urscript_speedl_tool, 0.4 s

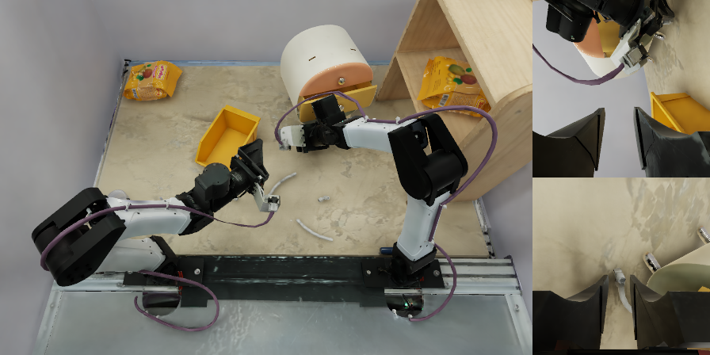R 127 852 576, -43 80 43, -12 -52 85, 26. L -25 713 445, 71 19 68, -20 98 -6, 38. Camera 879, -1 89 46, 100 1 0

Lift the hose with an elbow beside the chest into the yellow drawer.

speedl(in_tool([-0.002, 0.000, 0.005, 0.00, -0.01, 0.00]), a=5) # right
rq_move(178) # right
speedl(in_tool([0.000, 0.003, 0.001, -0.02, 0.00, -0.01]), a=5) # left
rq_move(143) # left
